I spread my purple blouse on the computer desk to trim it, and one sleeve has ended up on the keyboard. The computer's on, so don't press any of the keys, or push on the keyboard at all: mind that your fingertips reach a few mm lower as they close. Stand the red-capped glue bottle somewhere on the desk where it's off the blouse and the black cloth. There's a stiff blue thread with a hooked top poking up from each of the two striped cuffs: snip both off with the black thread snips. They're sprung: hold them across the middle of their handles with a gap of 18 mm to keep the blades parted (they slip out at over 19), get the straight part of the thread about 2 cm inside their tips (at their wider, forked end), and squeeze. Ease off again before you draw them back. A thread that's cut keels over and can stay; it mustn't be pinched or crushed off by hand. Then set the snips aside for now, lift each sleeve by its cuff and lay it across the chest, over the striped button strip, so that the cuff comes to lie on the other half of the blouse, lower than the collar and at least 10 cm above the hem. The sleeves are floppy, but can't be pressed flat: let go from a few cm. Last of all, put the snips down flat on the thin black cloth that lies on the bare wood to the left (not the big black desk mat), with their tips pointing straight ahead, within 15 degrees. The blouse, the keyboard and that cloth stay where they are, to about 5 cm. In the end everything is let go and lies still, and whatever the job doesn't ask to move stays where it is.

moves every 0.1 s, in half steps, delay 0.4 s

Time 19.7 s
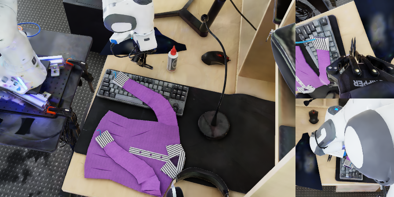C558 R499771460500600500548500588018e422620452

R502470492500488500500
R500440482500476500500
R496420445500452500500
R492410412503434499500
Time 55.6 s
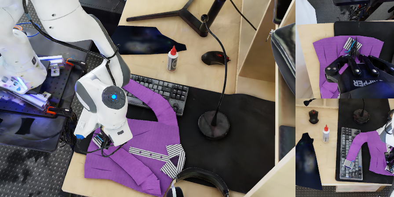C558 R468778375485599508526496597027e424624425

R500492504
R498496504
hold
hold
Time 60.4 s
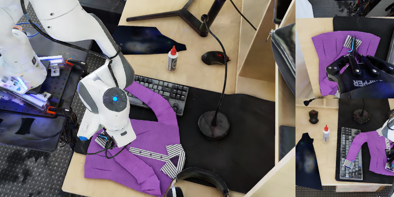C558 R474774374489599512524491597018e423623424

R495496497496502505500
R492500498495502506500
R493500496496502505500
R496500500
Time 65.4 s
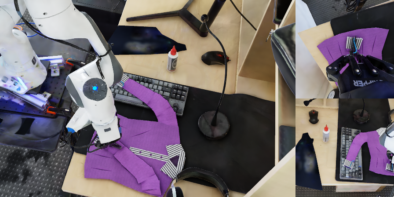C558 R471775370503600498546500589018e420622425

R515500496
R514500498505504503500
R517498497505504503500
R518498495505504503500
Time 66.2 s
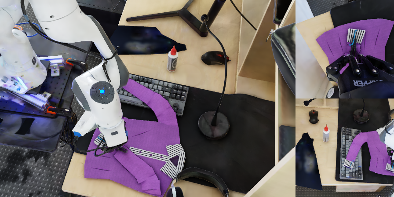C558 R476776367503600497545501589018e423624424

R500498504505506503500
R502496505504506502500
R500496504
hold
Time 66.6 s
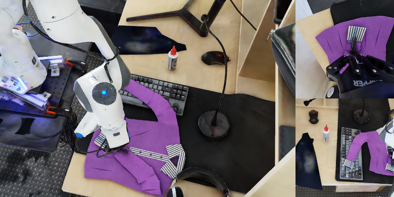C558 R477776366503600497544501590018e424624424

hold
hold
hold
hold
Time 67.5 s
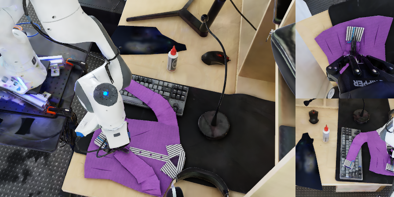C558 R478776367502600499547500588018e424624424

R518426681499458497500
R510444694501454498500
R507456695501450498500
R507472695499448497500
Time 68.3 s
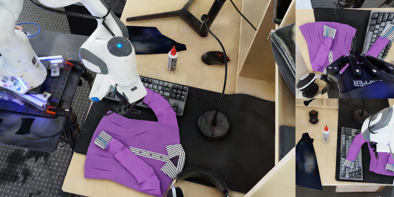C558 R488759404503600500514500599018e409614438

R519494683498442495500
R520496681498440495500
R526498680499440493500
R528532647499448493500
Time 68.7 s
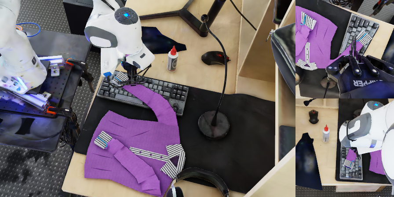C558 R491758431502600501491499600018e406612443

R528570616500456496500
R524610565499470497500
R520636528499480497500
R519626507499488497500
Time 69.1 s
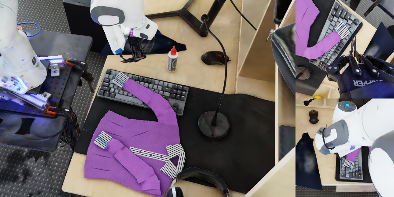C558 R493757462503600503461499592018e409613449

R517606502499492497500
R518566500499492497500
R518534500498492495500
R518512500499492493500
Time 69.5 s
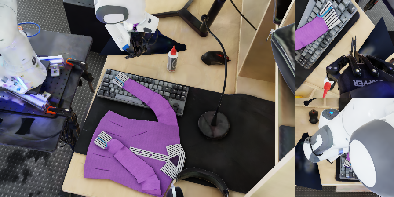C558 R494771471503600503452499588018e418618453

R514502498499494493500
R510502498498494495500
R508502497498494495500
R506504496500494496500
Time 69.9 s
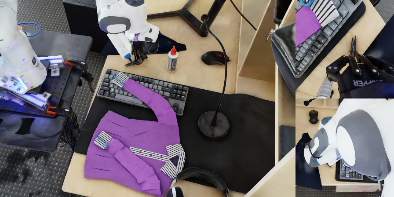C558 R495779471502600503452498588018e427623455

R504504497
R498506499
R496504498
R496502498
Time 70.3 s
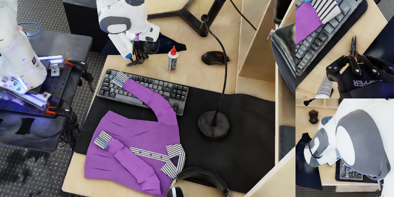C558 R496779471504600503450499587018e427623455

hold
hold
hold
hold
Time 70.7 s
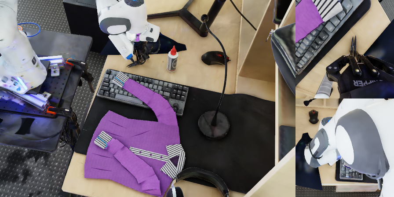C558 R497780471505600503449500586018e428623455

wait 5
R499496502500502500514
R499496502500502500514
R499496502500502500512
R499498502
R498464499
R498432499499504502500
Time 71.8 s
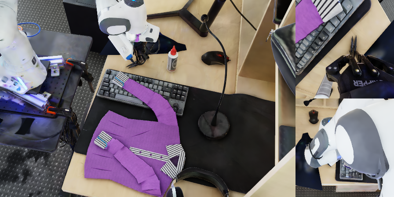C558 R496780470505600503449500586029e428623455

R491388487496510507500
R479354474494518513500
R460372427495534511508
R446402382496546509508
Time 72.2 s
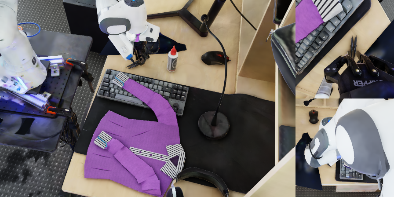C558 R497778471506600503449500586032e425621454

R428448342496556507513
R418482322497560505507
R418496317497562505513
R421500321498562504507
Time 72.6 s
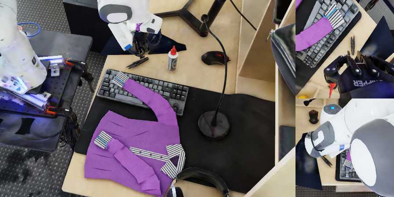C558 R496760463502600502461499592041e412615450

R430496325497562501513
R433494327497562501507
R438494327496562500512
R438496327496560500506
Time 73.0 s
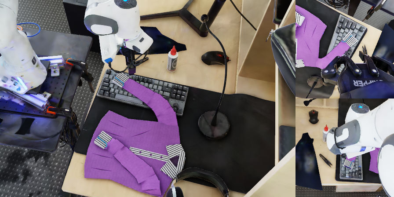C558 R485758436500600502492498600055e402611444

R441506335496554500508
R444518341496548500500
R450532357496540503500
R454548366496532503500
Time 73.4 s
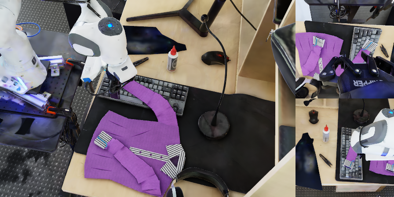C558 R476758413500600502520498598066e398610439

R466556383498524504500
R473558391497518505500
R488546420497510505500
R500532445496504505500
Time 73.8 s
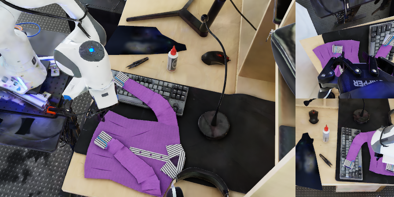C558 R465760389502600501546498589071e398611434

R508520466
R511512478
R511510483
R511508483
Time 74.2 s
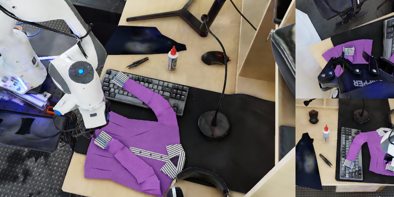C558 R460765378501600501553499585071e404613431

R508508484
R505508489
R503506495
R501504498
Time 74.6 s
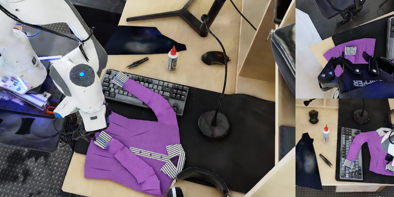C558 R461766377501600500553499585071e406614430

hold
hold
R499496502
R499496502
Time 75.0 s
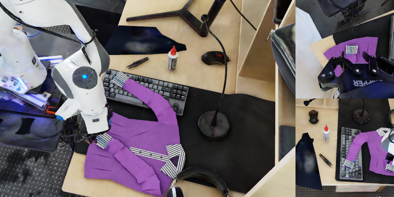C558 R462767375500600499553501585071e408615430

R499496502
R499496502
R499496502
R499496502
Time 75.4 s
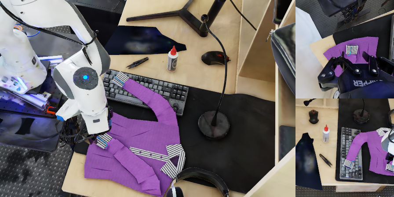C558 R462767375500600499553501585071e409615429

R498496504
R500514504
R500532504
R498550504
R495566502
R492568498
R493564496
R496546494
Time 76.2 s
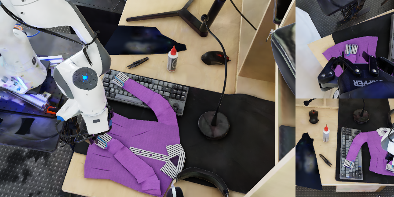C558 R463769376502600500553499585071e410616429

R499530493
R502516492
R504510493
R503508495499500502464
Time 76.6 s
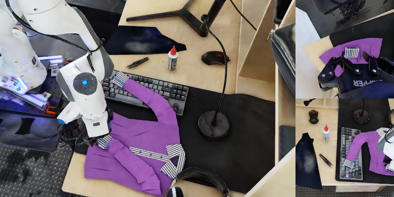C558 R461776377501600500553500585071e416618427

R503510495501500503464
R502510496501500503467
R499510497501500503476
R498508499502500501482
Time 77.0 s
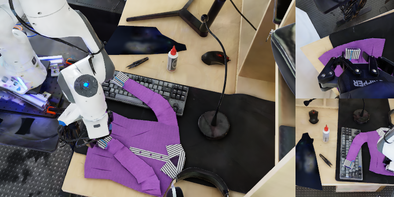C558 R462777376501600500553500585069e417620426

R498508499502500501482
R498508499501500503482
R498508499
R497508501
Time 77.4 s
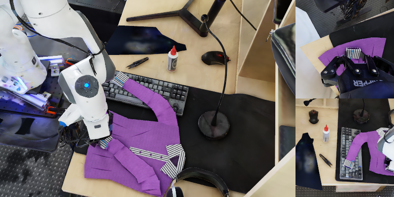C558 R462777376501600500553500585054e418620426

R497508501
R497508501
R497508501
R497506501
R497508501
R497508501
R497508501
R497506501
R497492501
R499478502
R504456502
R507436504
R505438507
R503446513
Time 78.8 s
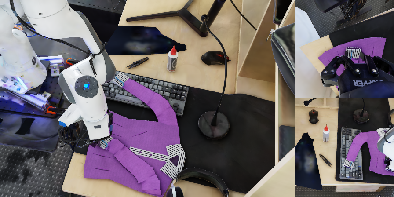C558 R462777376501600500552500585054e417620426

R497458514
R492470516
R490474515
R492478516
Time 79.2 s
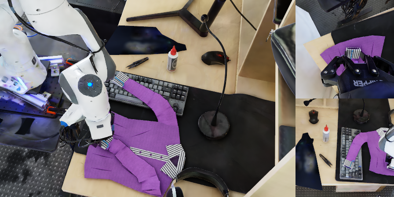C558 R464773374499600499552501586054e416619427

R496482513
R496488509
R497494505
hold
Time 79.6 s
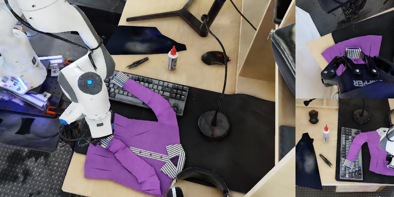C558 R463771375499600500552501585054e413617428

hold
R502504496
R503504495
R503504495
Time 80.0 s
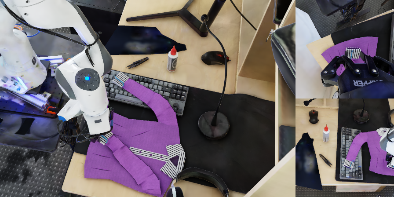C558 R463769376500600500553500585054e411616429

R503504495
R503504495
R503504495
R503504495
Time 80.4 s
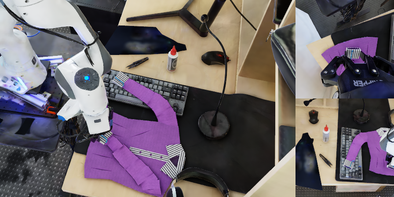C558 R462769377500600500553500585053e411616429

R503504495
R503504495
R503504495
R502502496
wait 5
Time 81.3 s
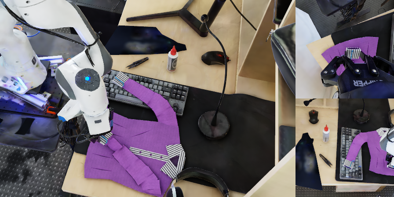C558 R463769376499600500553500585053e411616429

hold
R519480507501514498490
R539458512501528498490
R569442523501548498490
R592430536501562498490
R610444543503570499490
R618462547503574499490
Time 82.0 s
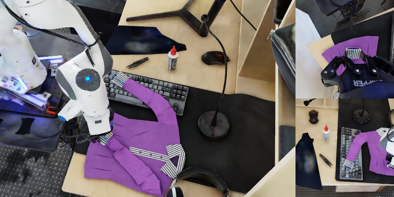C558 R464769376500600500557501582053e411616430

R615494543502574501490
R611522537504574502490
R588558530503560504490
R569582523503546504490
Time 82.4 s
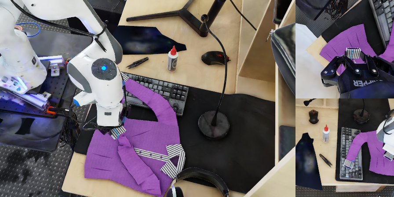C558 R480760381501600499580500560053e413616433

R543594517503532504490
R530594511502522501490
R521566503503514499490
R515540501501510498490
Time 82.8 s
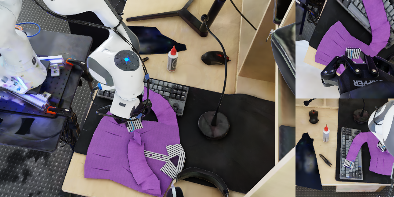C558 R493763385501600499595500532053e421620435

R513516500502506496490
R513502502503506495490
R509500504503506495490
R506500505503504495490
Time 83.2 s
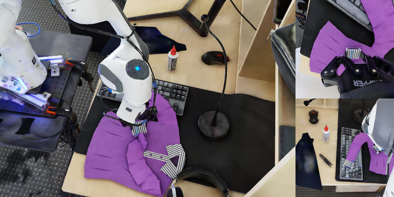C558 R496775387498600499597502526053e430626435

R505500504
R502500505
hold
hold
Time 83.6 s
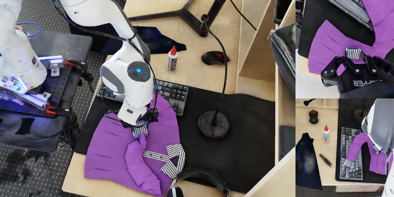C558 R497775386499600499597501524053e432627435

hold
hold
R496500500
R496500500
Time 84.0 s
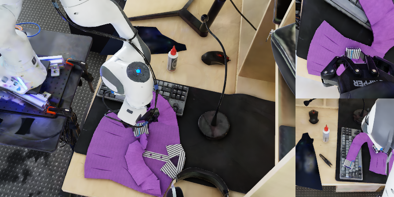C558 R498775387500600500597500523053e432627434

hold
hold
hold
hold
hold
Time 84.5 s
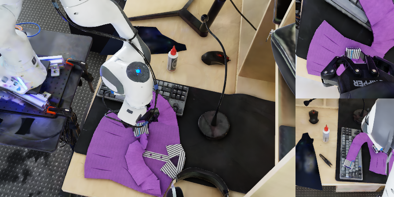C558 R497775387500600500597500523053e432627434

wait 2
R506498501500522500490
R513498502500542500490
R520500501500560500490
R525500499499568502490
R530502499498570504490
R530506497500572504490
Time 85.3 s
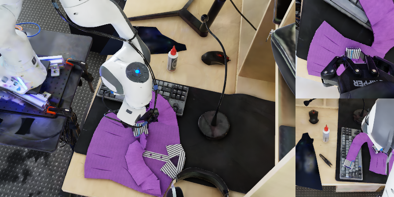C558 R497775387501600500599499517053e432627435

R524510496499552506519
R519512494499532506519
R512512493499516506519
R508510493499510506512
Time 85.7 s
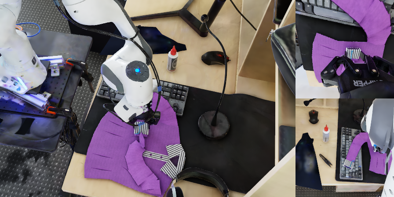C558 R500774388503600500599497483053e432627436

R508508493499508506500
R507508495499506506500
R509508495499504506500
R506508496
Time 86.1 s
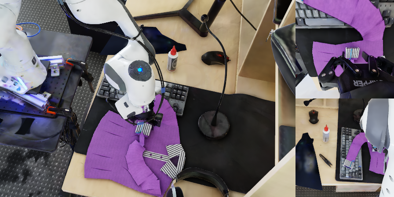C558 R501774388503600500596497472071e433628437

R504506497
hold
hold
R496496500
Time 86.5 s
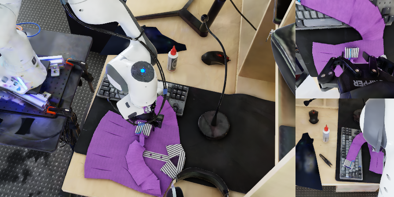C558 R502775387501600500595499470072e435629438

R497496501
R496496503
R498496504
R498496504
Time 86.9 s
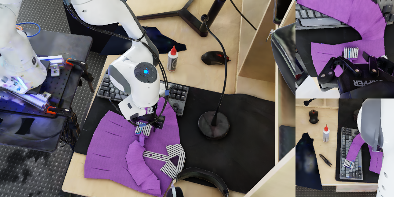C558 R502776387500600500595500469072e436630439

R496468505500494500500
R495440506500488500500
R487406522500472500500
R478384540503460499500
R458400573504444497500
R440426600504432497500
R425454617504424497500
R420474626503418499500
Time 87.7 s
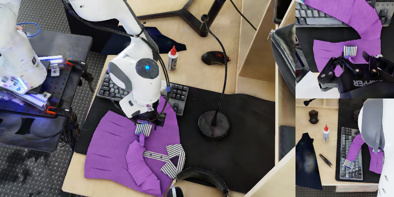C558 R503768387498600498598501478072e431626440

R425480626502416496500
R430482624501416494500
R435484624503416490500
R436484622506416487500
